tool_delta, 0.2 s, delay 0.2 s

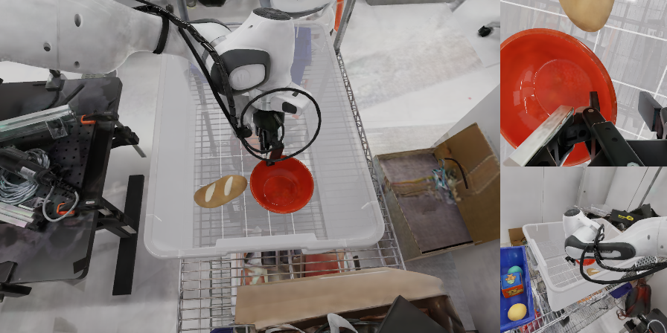R 42 647 360, 1 95 -30, -30 29 91, 44. Camera 708, 0 89 45, 100 0 0

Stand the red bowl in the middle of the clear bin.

R492494508503497499460
